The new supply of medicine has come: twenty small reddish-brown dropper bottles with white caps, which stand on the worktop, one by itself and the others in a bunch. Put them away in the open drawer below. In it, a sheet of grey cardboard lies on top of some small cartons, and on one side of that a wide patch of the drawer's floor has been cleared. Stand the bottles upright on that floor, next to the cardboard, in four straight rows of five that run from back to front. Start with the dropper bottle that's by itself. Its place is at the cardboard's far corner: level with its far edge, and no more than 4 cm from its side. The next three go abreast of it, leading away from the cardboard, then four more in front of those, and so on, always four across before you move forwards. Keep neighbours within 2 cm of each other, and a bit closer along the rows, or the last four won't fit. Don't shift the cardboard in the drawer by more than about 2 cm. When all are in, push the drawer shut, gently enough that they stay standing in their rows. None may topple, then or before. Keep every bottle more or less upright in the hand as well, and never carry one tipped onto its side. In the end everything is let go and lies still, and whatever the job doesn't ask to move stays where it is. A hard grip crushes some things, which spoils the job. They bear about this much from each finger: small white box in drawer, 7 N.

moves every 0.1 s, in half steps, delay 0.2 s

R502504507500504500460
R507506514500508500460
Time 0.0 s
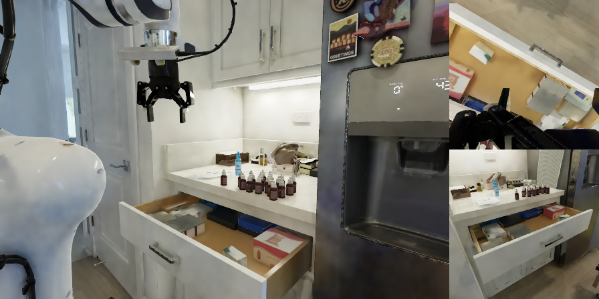C506 R464504406499599512403497523087e421447286

R514516535501514498460
R523522554502518499462
R535536586503522497471
R546546609503524497481
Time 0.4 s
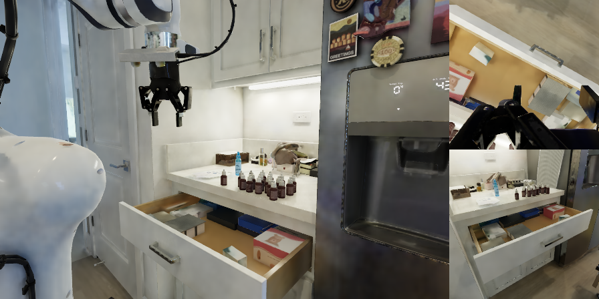C506 R464505408500599512404497526055e422446289

R557556637501526496490
R564562656501526496500
R569566669501528498500
R572568674501528498500
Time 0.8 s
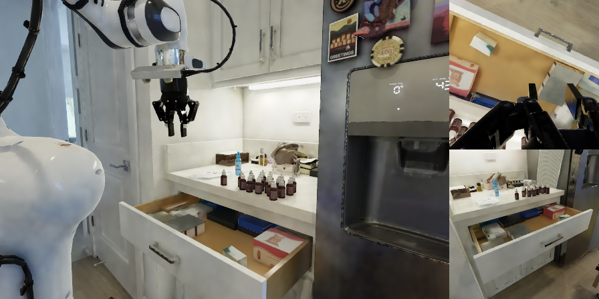C506 R470513422503599514407498537036e426441302

R575568677499528498500
R575566677499528496500
R577566680500528494500
R577566680502528494500
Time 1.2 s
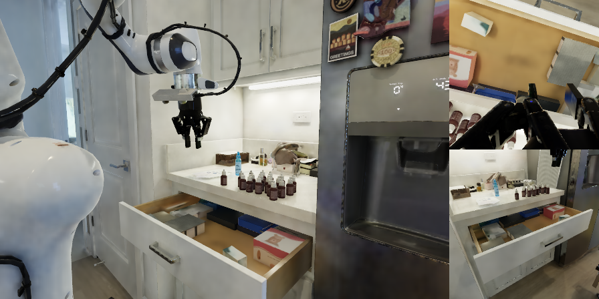C506 R479524445505599513412498548036e434438325

R579566680502528494500
R579566680502526494500
R579564678503524495500
R577562680503522495500
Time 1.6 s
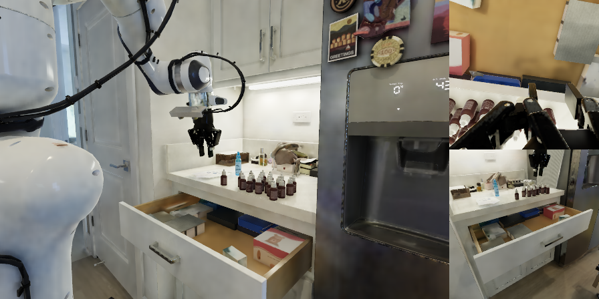C506 R489536470508599512420499560036e444444351

R569554663503520495500
R562548649502518494500
R548534616499512496500
R538522591499508496500
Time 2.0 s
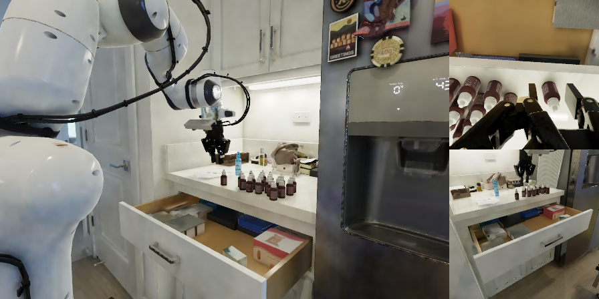C506 R497544489510599514425498566036e451453368

R526508557497506495500
R518496534497504495500
R510490515497504495500
R508488508497504495500
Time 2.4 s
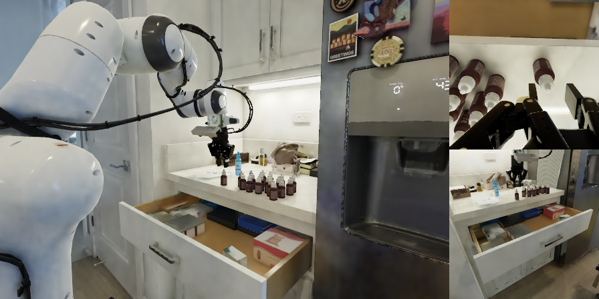C506 R501549499510598514427498568036e454462378

R506488502497504497500
R506492502497504497500
R506494502
R504498501
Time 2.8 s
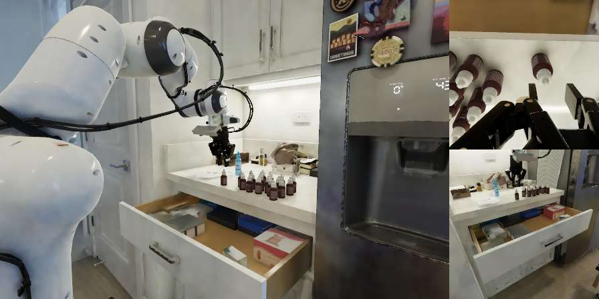C506 R502547500511599513427499569036e454463379

hold
hold
hold
hold
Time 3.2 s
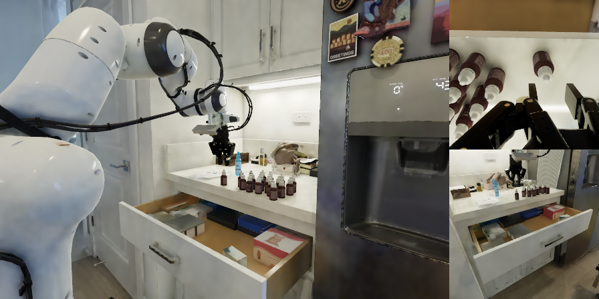C506 R502547500512598513428500569036e454464380

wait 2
R498514499
R498528499
R500540500
R500546500
R499542502
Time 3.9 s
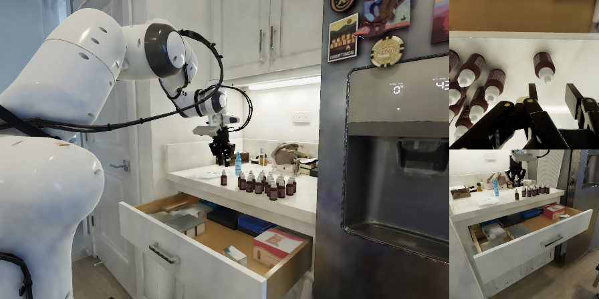C506 R502549500512599512428500569036e454465380

R501536502
R501528502
R501522502
R501516502
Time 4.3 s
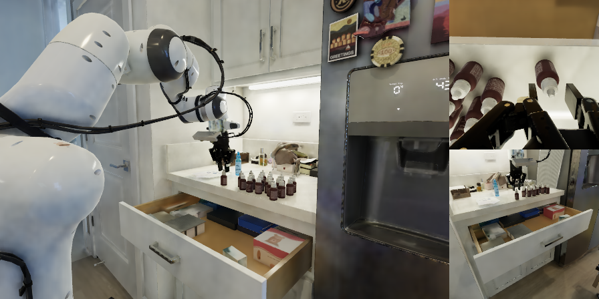C506 R502555499511599510428501569036e455466382

R499510502
R499506502
R499504502
R499504502
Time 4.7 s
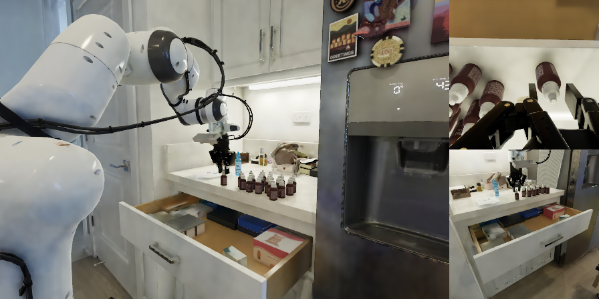C506 R502556499511599510428501569036e455467382

R499504502
R500504500
hold
R499498496
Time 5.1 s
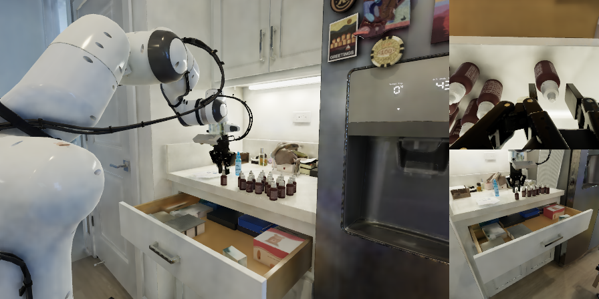C506 R502557500512599512428500569036e455467382

R500494494
R498492493
R500492494
R499494496
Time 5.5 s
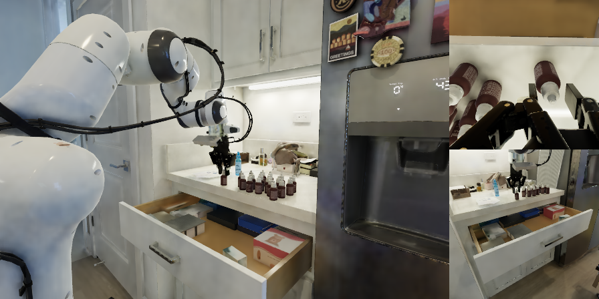C506 R502557500512598513428500569036e455466382

hold
hold
hold
hold
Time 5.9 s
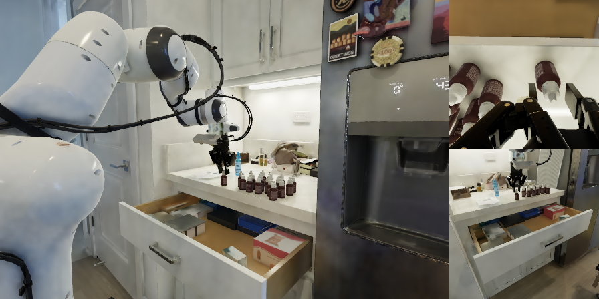C506 R502556500512598513428500569036e455465381

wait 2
R499502502500500500464
R499502502500500500464
R499502502500500500468
R499502502500500500477
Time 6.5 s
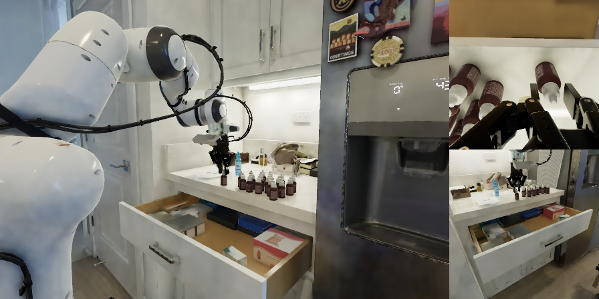C506 R502557499512598513428500569023e455465381

R499502502500500500481
R499502502500500500481
R499502502500500500481
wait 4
R499498502
R499496502
R499482502
R499470502
R495452495
R488436484
R467440454
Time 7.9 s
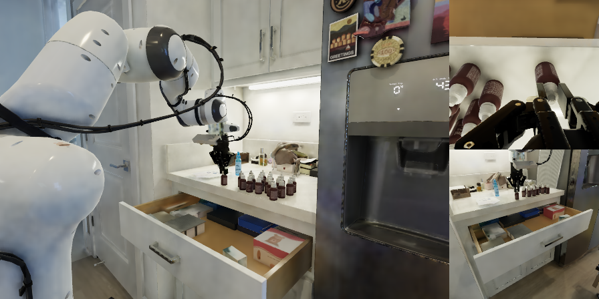C506 R502556500512598513428499569019e454464380

R446448422
R432484399496500499490
R426512389
R433564400
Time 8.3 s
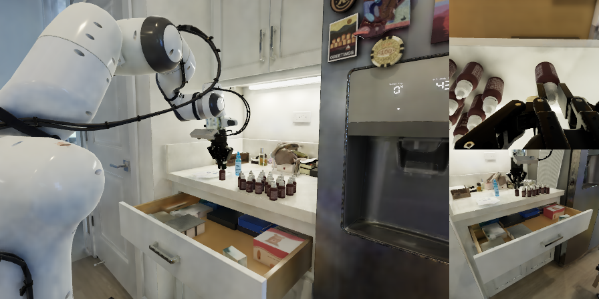C506 R498550495512598513428500569019e452460376

R445606411502500499490
R462640432
R475658448505500497490
R488648468
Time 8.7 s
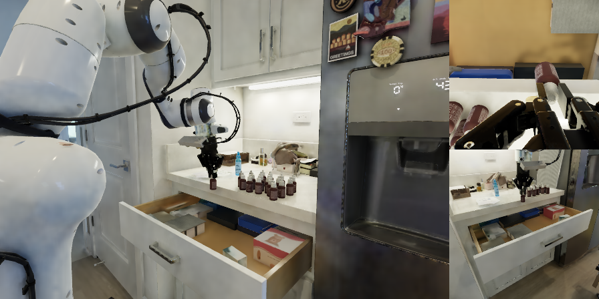C506 R488567482513598512428501569019e449455371

R495638486
R502616501
R504598509
R507576514
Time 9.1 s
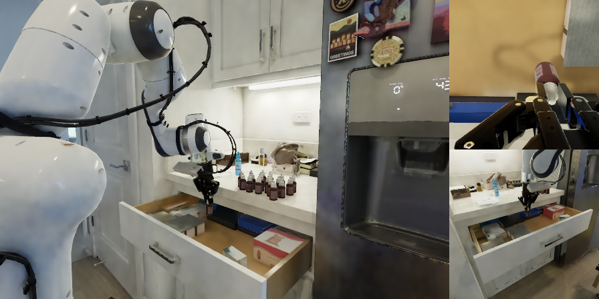C506 R486586478513598513428501569019e450458375

R508562517505500497490
R509548519
R511540521
R511534521
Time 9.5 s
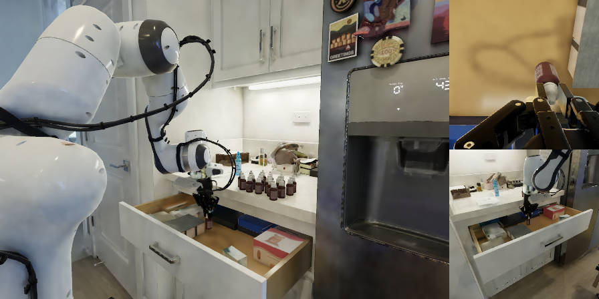C506 R486598478513598514427500569019e451463380

R513528522
R514522524
R515518523
R515510523
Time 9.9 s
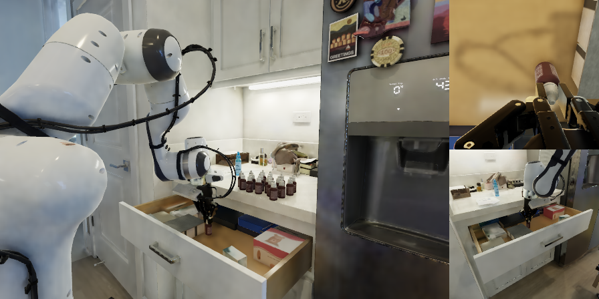C506 R486604478513598514427500569019e452467383

R513504520
R511500520
R509498519
R510498517
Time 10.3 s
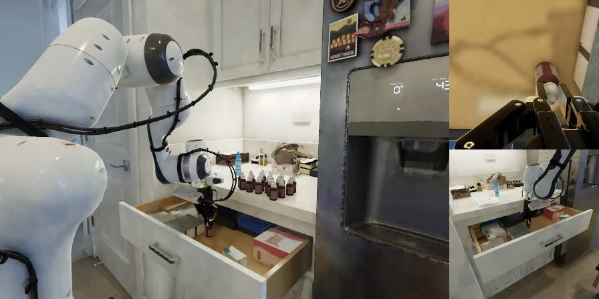C506 R487605478513598514427500569019e452468384

R510498517
R509498515
R508500510
R502502507
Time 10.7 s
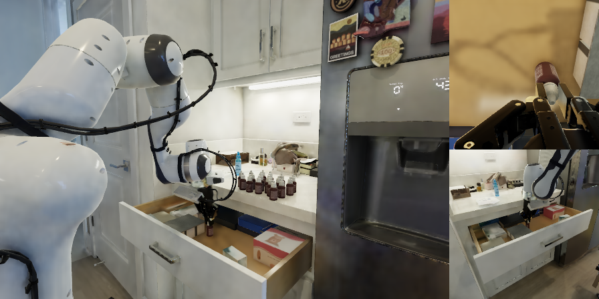C506 R487604480514598515428500569019e452468384

R501502502
hold
hold
hold
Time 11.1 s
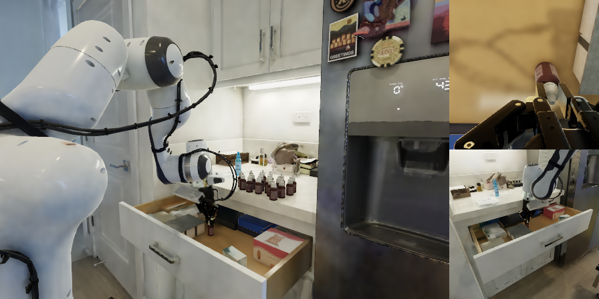C506 R488605481514598515428500569019e452469385

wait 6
R499498498500500500514
R499498498500500500510
R499498498500500500510
hold
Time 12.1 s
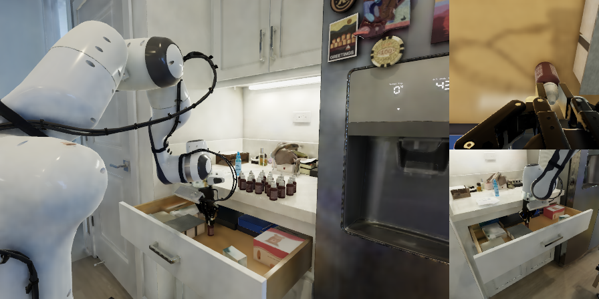C506 R488605481514598515428500569026e452469385

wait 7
R499490496
R499480496
R499454496
R500430494
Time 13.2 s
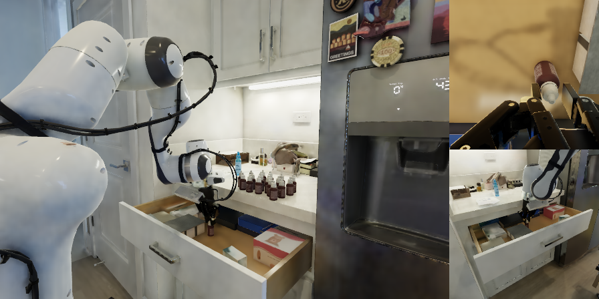C506 R488604481515598516428500569029e452468384

R498392491
R499360487
R507332483
R511316480495498503500
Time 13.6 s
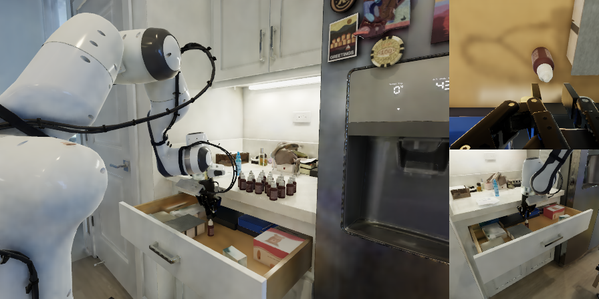C506 R489593483516597517428499570029e451463380

R532316480495498505500
R553322481494496507500
R588346486494496509500
R616370491494494509500
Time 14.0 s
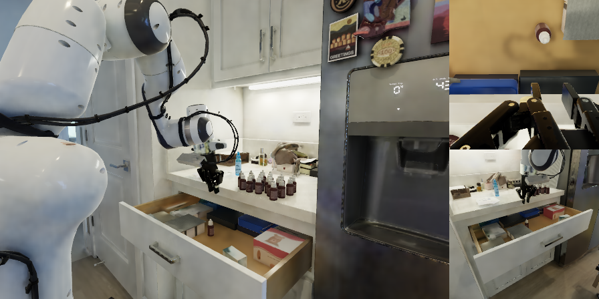C506 R494565481518597516430501571029e449454370

R645410499494494509500
R662444506495494511500
R673478513495492511500
R676504522495492511500
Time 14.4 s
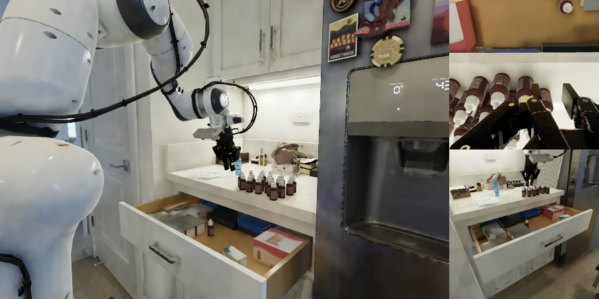C506 R514545478518597514430502572029e453452365

R662520530497492510500
R644526534497492510500
R604534536499492510500
R571538535499490510500
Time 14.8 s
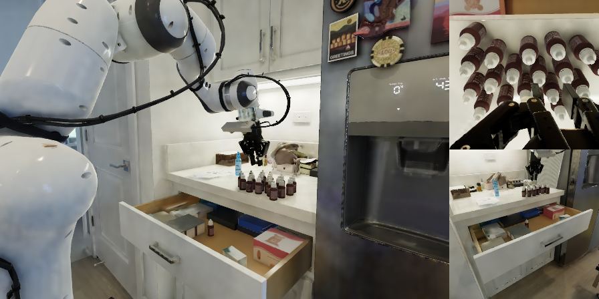C506 R540543476517598512431503572029e461458370

R537532533499490510500
R515522529500492508500
R504514524502492509500
R499508518502492509500
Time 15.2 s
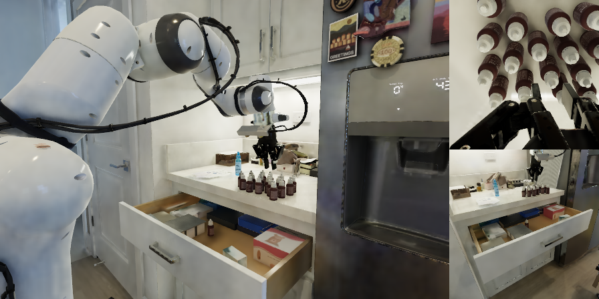C506 R549547478516598511430504572029e467465374

R496508515502492509500
R496508514501492511500
R501508513502494509500
R504506509501496504500
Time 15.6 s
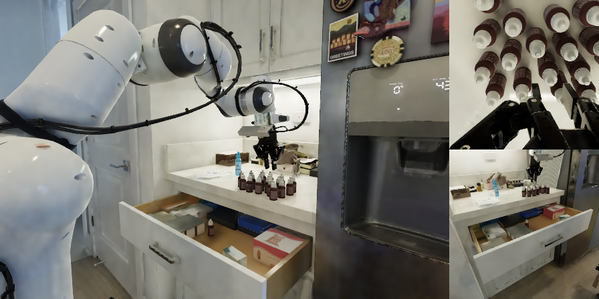C506 R548547479514598512429502571029e468467375

R504504507
R501500504
R498498501
R498496499
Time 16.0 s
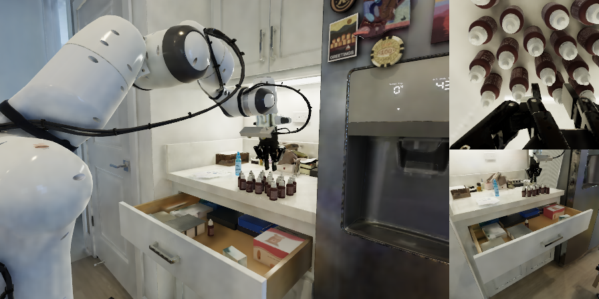C506 R549549480512598512428500569029e470469376

R499496498
R499498496
R499498496
R497500495
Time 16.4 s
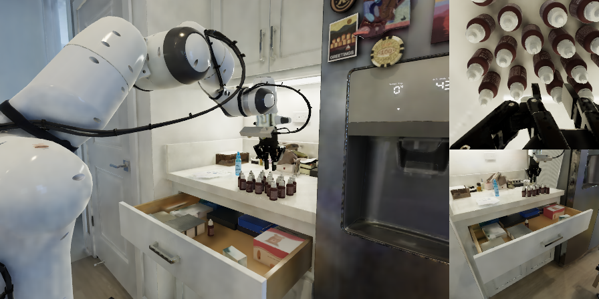C506 R549548481512598512428500569029e470469377

R497500497
R497500497
R497500497
R497512495
R495526495
R497536495
R499540498
R501536502
R504534507
R506528510505500497500
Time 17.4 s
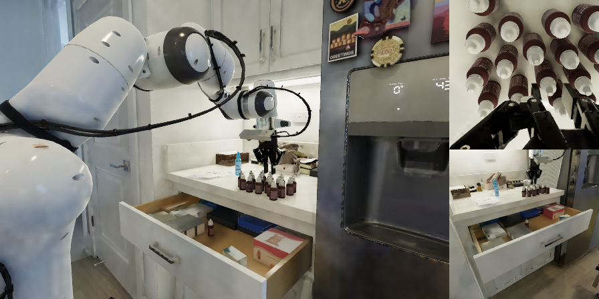C506 R548553479511599510428501569029e470469377

R508526510505500497500
R507518512505500495500
R507512512505500495500
R508508510505500495500
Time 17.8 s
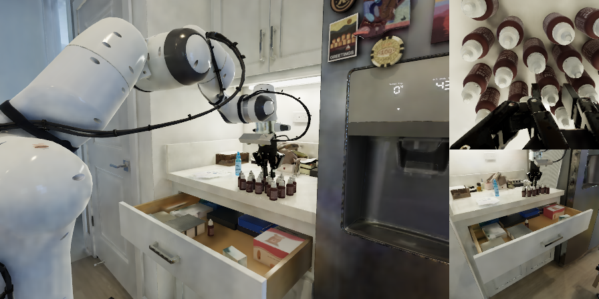C506 R548556479510599510428501569029e470470377

R508508510505500497500
R508506510
R508506510
R506506508
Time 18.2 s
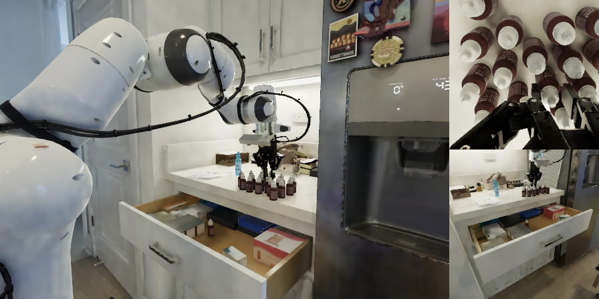C506 R548556479511599511428500569029e470470377

R505506505
R501504502
hold
hold
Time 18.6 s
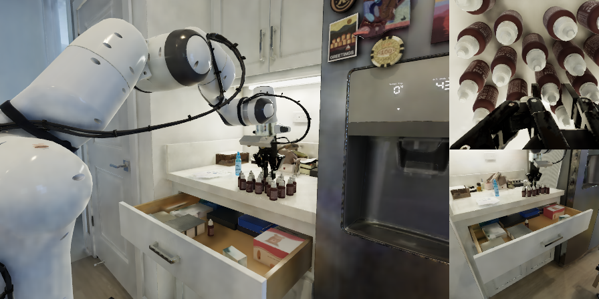C506 R548557480512599512428500569029e470470377

hold
hold
R500498500500500500471
R500498500500500500471
R500498500500500500475
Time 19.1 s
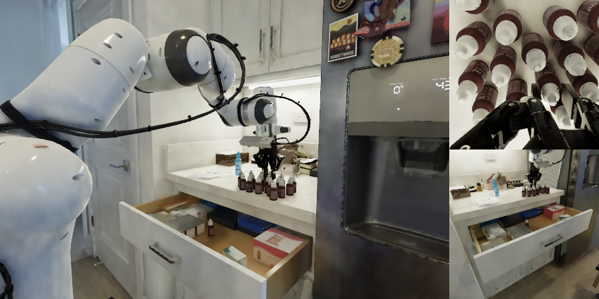C506 R548557480512599512428500569025e470470377

R500498500500500500481
R500498500500500500481
R500498500500500500481
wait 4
R500496500
R500492500
R500480500
R500466500
R499444498
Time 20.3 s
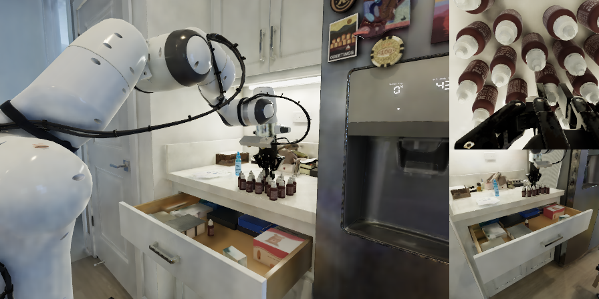C506 R549557480512598513428500569019e470470377

R497428495
R486404490
R476388488
R441398480
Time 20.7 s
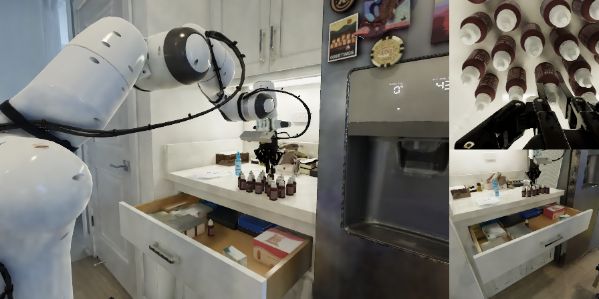C506 R549549481513598514428499569019e469468376

R407414475496500501490
R361448469
R325478458494504500490
R307508447494504498490
